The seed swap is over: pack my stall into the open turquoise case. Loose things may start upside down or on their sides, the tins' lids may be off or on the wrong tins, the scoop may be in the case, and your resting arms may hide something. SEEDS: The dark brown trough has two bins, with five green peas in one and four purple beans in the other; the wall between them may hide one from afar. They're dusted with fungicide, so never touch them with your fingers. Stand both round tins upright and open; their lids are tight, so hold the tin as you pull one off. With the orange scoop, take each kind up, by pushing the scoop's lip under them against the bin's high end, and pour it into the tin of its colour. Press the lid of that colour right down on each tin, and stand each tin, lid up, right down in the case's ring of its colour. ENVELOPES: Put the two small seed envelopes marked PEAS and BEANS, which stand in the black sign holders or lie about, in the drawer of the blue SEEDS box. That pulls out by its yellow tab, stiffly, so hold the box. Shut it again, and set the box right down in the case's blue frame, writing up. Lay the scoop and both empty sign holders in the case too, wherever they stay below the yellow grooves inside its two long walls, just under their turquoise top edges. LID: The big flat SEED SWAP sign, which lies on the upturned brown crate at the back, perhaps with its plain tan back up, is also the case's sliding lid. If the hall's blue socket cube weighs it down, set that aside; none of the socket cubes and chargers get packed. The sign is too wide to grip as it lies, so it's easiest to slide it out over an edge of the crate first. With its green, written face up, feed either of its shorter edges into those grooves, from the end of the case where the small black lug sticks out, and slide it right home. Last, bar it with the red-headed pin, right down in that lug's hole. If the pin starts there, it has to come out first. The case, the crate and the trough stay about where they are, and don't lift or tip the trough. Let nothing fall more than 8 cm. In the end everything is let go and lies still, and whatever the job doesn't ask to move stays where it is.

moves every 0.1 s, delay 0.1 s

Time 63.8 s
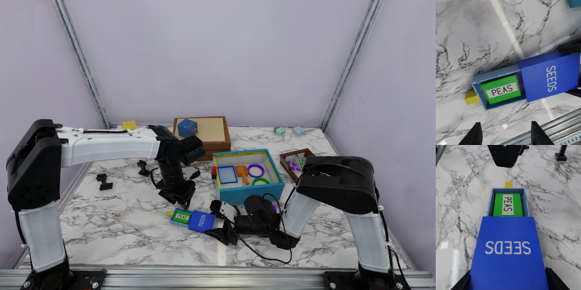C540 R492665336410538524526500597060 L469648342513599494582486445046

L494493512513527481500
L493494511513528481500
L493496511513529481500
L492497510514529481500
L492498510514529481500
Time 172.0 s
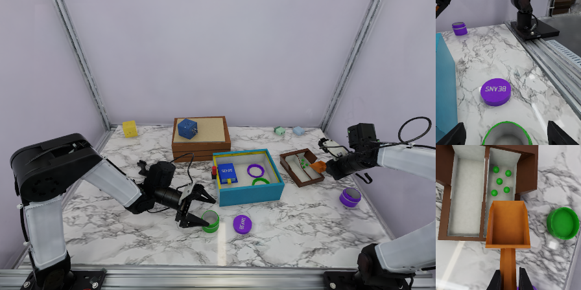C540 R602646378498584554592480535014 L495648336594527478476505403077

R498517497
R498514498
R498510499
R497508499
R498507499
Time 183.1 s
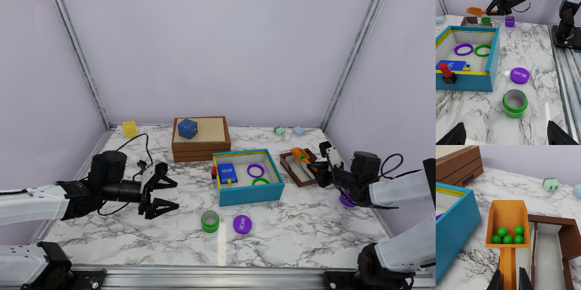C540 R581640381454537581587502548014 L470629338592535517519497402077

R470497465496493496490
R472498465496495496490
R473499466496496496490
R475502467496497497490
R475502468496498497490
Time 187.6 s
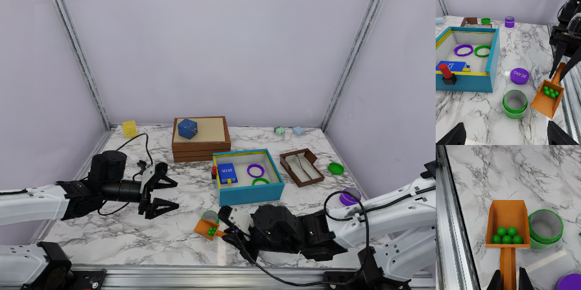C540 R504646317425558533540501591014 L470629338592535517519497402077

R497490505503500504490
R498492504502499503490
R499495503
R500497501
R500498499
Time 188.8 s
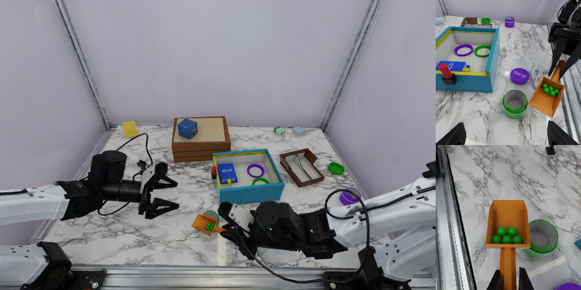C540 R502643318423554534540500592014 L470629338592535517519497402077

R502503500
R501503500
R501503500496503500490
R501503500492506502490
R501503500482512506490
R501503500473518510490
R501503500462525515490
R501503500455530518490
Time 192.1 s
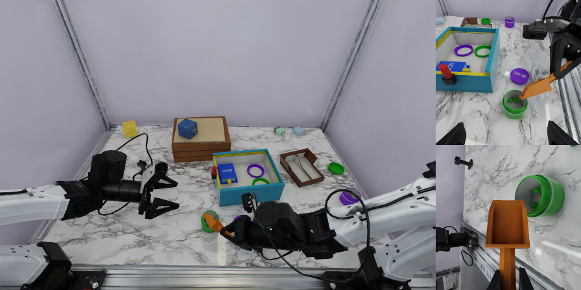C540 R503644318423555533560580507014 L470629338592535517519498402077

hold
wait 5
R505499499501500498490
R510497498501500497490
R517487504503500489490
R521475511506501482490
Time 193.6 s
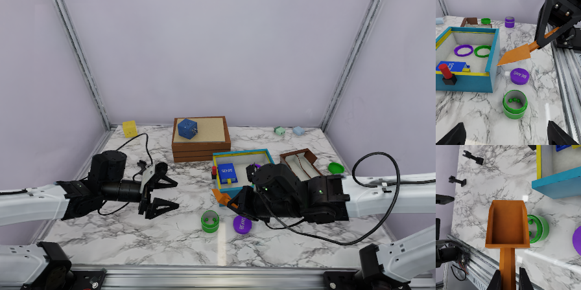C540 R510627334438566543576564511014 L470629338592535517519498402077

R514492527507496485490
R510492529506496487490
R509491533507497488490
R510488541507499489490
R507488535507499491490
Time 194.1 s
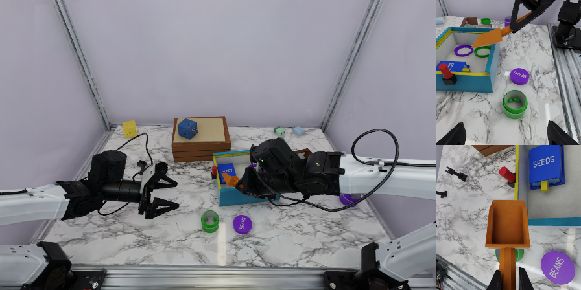C540 R515625348450572548585551514014 L470629338592535517519498402077

R508490534507498491490
R508491535507498490490
R509492542508499489490
R507492537507500491490
R508495537508500490490
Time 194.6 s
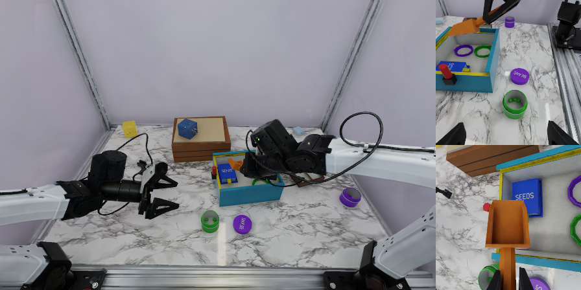C540 R520625362459574553590540514014 L470629338592535517519498402077

R510497538508500488490
R511498544510501486490
R510497538509502488490
R510501533509503487490
R507503527510502487490
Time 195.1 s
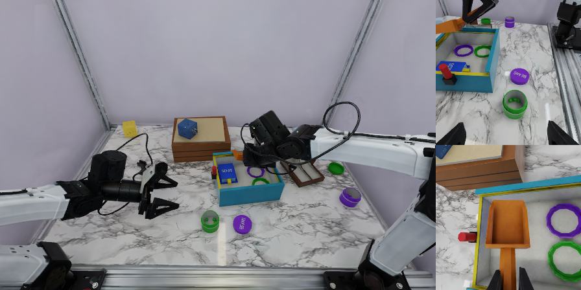C540 R524628374469576557595528514014 L470629338592535517519498402077

R505503525510502487490
R505503525510503489490
R503495522509502493490
R499492518509502496490
R497491515508501498490
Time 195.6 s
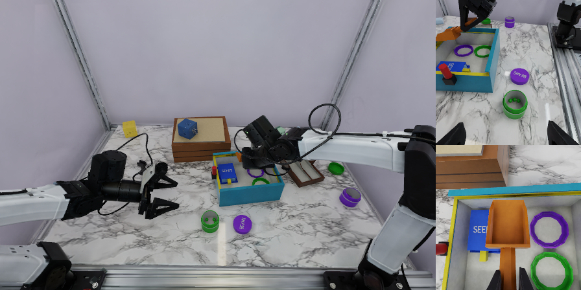C540 R526634378479578559598514515014 L470629338592535517519498402077

R496493513508502498490
R497497512507502498490
R497499510506502498490
R498501509505501498490
R498501507505501498490
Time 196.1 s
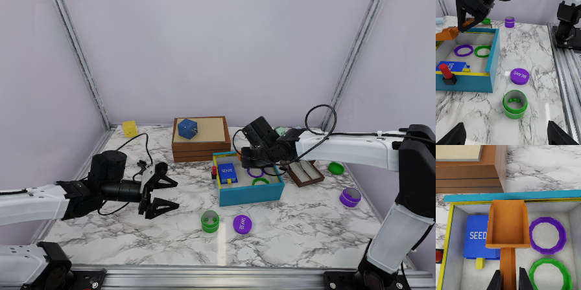C540 R526635380481576562598513514014 L470629338592535517519498402077

R498501506505501498490
R499500505504501498490
R499501504504501498490
R500502503503500497490
R500502503503500497490
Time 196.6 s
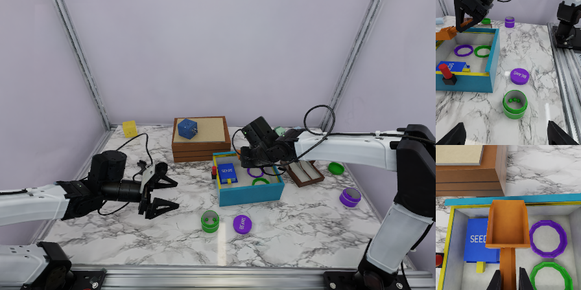C540 R525634381481575564598513514014 L470629338592535517519498402077

R500502502502500498490
hold
hold
hold
hold
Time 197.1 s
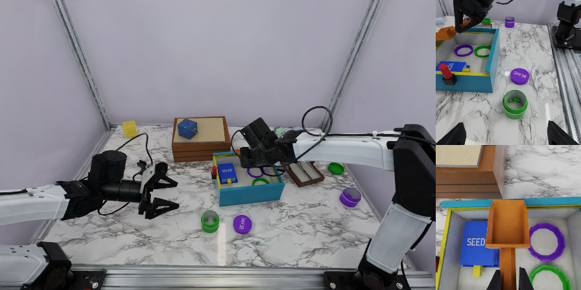C540 R526635382483574565598510514014 L470629338592535517519498402077

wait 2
R499505499499500499490
R499509499498500498490
R499518499497500497490
R499524500496500496490
R500528500495500495490
R500530501494500494490
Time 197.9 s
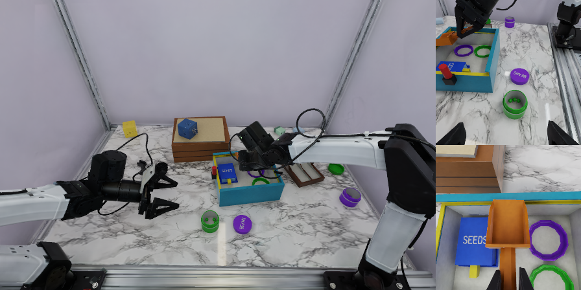C540 R525639382485575564599507514014 L470629338592535517519498402077

R500538501492500494490
R500546501490500494490
R500549501488499495490
R500551502486499496490
R500542503488499498490
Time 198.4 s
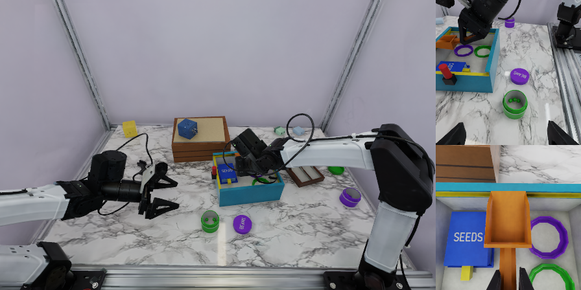C540 R524648380493578562599498514014 L470629338592535517519498402077

R500529504490499500490
R500516504493500502490
R498498504497500504490
R497491504499500504514
R497491505499500504513
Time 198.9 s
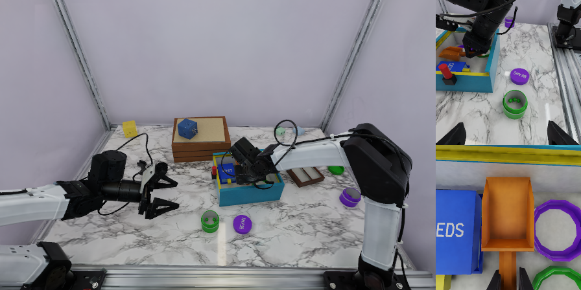C540 R525656380495583556599497515014 L470629338592535517519498402077

R497491504500500504512
R498491504
R498493502
R498493501
R499486500502500502500
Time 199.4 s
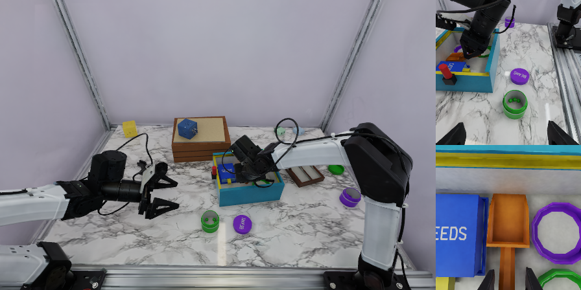C540 R525655381492583556599500515025 L470629338592535517519498402077

R501481498502500502500
R505475496
R508472493
R509466479498500498540
R508462465495498496540
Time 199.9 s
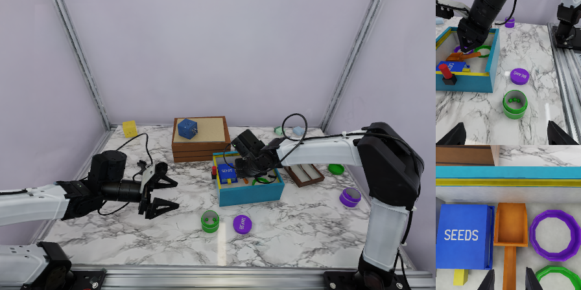C540 R525646381489581558599502515039 L470629338592535517519498402077

R506469454495498496540
R501479446495498497526
R502493448496500497520
R505507449495501496507
R510516449495502494500
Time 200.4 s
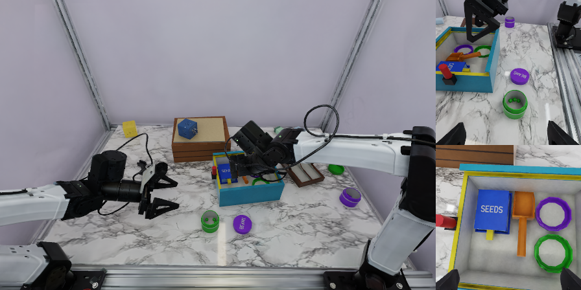C540 R521632366483581556598506521089 L470629338592535517519498402077

R512519451496503493500
R511520451497502494500
R510522453497503495500
R511523456498503495500
R510528457498502495500
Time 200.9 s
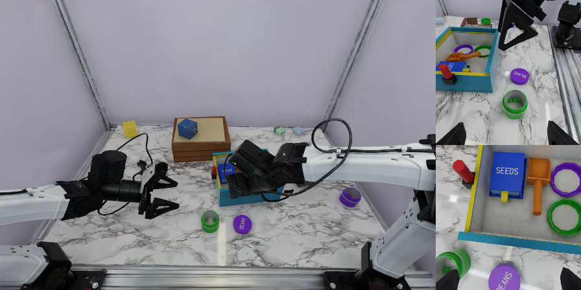C540 R519636346481584551597506525089 L470629338592535517519498402077

R510531460498502494500
R510532463499502494500
R510525476500503495500
R511527485500503495500
R511528492501503495500
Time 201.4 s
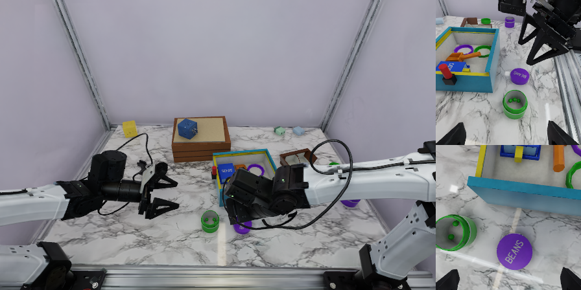C540 R519643335482586548596505527089 L470629338592535517519498402077

R511530494501503495500
R509530493501502495500
R508529494501501495500
R509529495501501494500
R510529495501501493500
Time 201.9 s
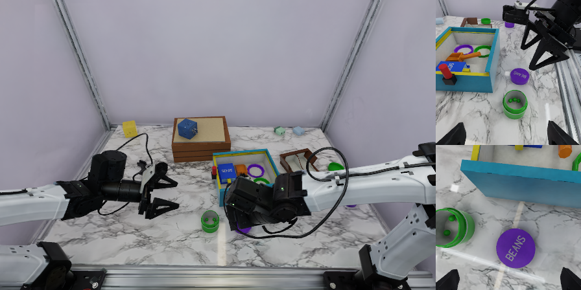C540 R519647334481586548596506527089 L470629338592535517519498402077

R510529495500501493500
R510528494500501493500
R511527494500501493500
R511525495500501493500
R511523495500502493500
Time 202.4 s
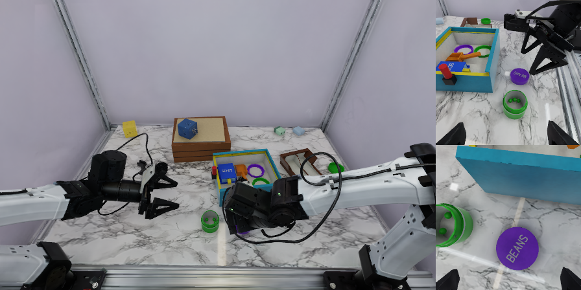C540 R519650333481586547596506528089 L470629338592535517519498402077

R511521496500502494500
R512520496500502494500
R512519496501502494500
R512520496500502493500
R512517497501501494500
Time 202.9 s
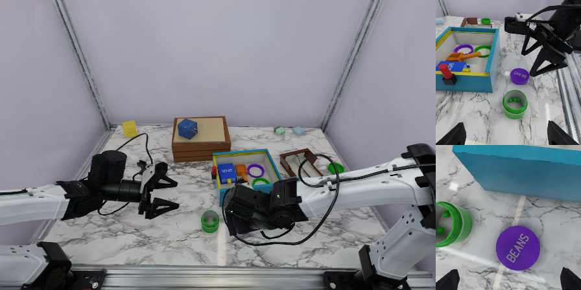C540 R520653332484587547596503528089 L470629338592535517519498402077

R508510500501501496500
R505503501
R500498502
R499498501
R499498501
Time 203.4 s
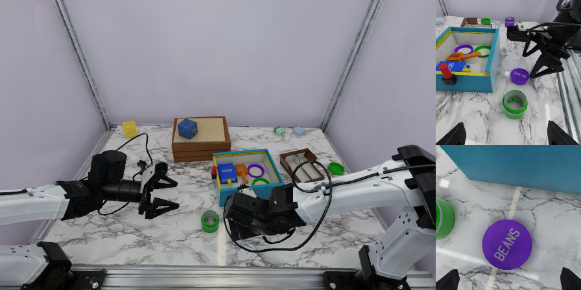C540 R522655332487587548596500526089 L470629338592535517519498402077

hold
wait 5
R496507505
R494513509501500501500
R493518512
R495521513500499501500
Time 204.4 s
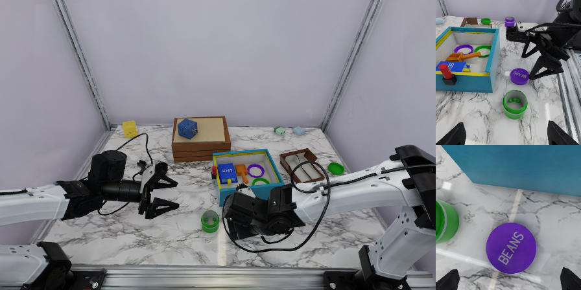C540 R520657333485586549596502527089 L470629338592535517519498402077

R499520512500499499500
R501517510
R500515506
R502515505
R503515505498499497500
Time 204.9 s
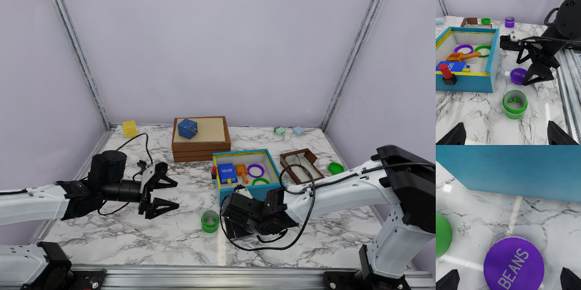C540 R519662336484585550596502526089 L470629338592535517519498402077

R504515505498499497500
R504514504498499497500
R503511502498499498500
R503509501
R504508500498499498500
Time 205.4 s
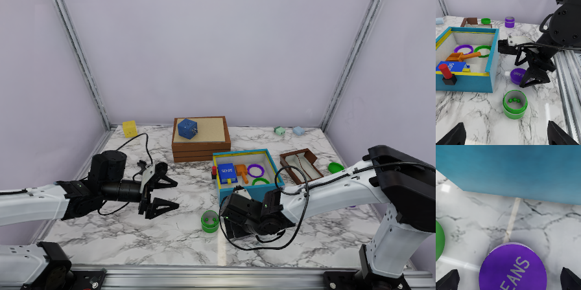C540 R519664337485585550597502526089 L470629338592535517519498402077

R504508500498499498500
R505508500498499497500
R505508500498499497500
R504508500498499497500
R503505499
R501503498
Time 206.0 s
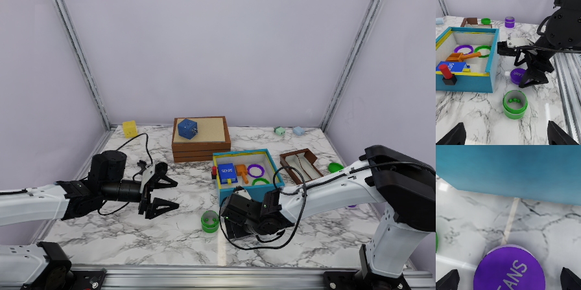C540 R520665338487586549597500526089 L470629338592535517519498402077

hold
hold
hold
hold
R500499500500500500460
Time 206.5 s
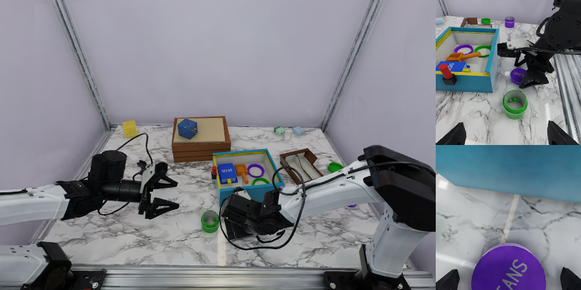C540 R520666337487587548596500527083 L470629338592535517519498402077

R500499500500500500460
R500499500500500500474
R500499500500500500490
R500499500500500500490
R500499500500500500490
R503496499499500499490
R506492498499500497490
R508482498499500496490
R509472498499500496490
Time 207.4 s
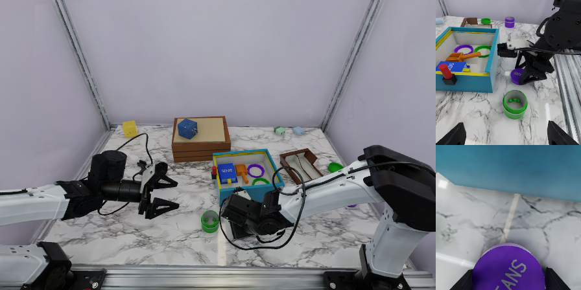C540 R520666337488587548596499527061 L470629338592535517519498402077

R521458502501503497490
R529447507504506500490
R538448511505506502490
R543457513505506502490
R545473512505504499490
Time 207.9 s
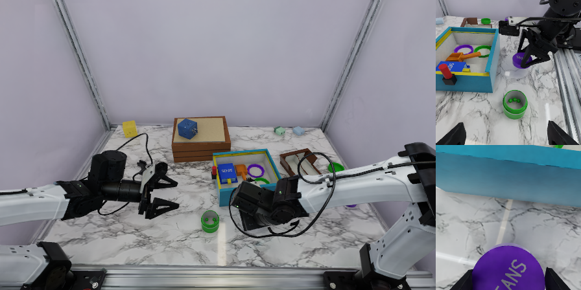C540 R532650339489586549598500521061 L470629338592535517519498402077

R549485510503503496490
R549488509503502496490
R547487509503501497490
R546486508503501498490
R545487507503500498490
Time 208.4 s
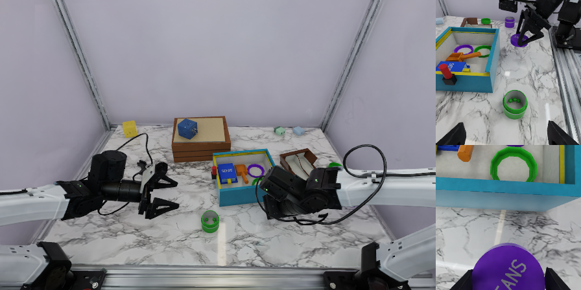C540 R548646343494585552599497516061 L470629338592535517519498402077

R543490506502499497490
R544492506501498497490
R543493506501498498490
R541494505501497498490
R540495505501496499490
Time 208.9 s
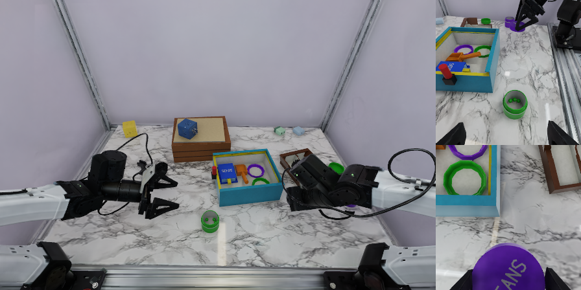C540 R566643347497584555599496512061 L470629338592535517519498402077

R539495506501496499490
R537496506501495499490
R536496507501495499490
R535496507502494499490
R534496509503495499490
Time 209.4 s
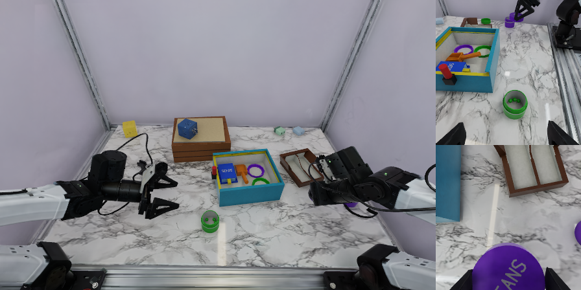C540 R586641350500583556600495507061 L470629338592535517519498402077

R535496510503495499490
R533495512504495499490
R533494515506495500490
R521493514506494500490
R521495516507495500490
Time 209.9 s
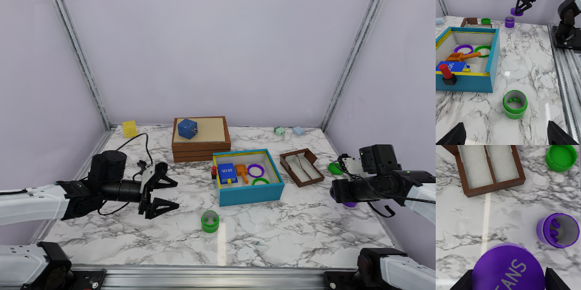C540 R603641352505583555600494501061 L470629338592535517519498402077

R524496517507496499490
R533497519507498499490
R528496517507499499490
R523499517507498499490
R520500518509498499490
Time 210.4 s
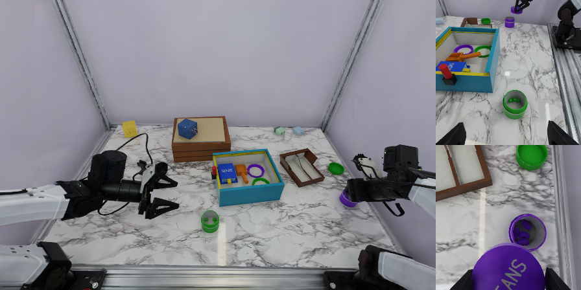C540 R615643354507583556600493498061 L470629338592535517519498402077

R523502517509499499490
R522504516508500499490
R517501516508499498490
R510496516508498498490
R504498513507498499490
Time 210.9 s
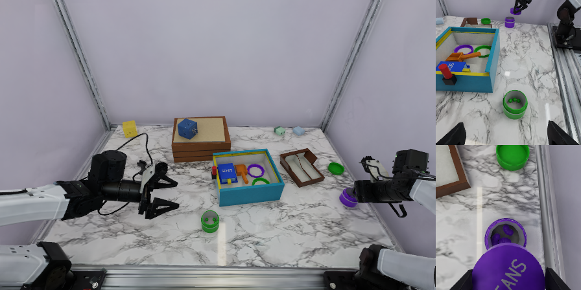C540 R622647355510582557600492494061 L470629338592535517519498402077

R501500511506498500490
R500503508505498501490
R500504507504499501490
R500503508504499500490
R499503508505499500490
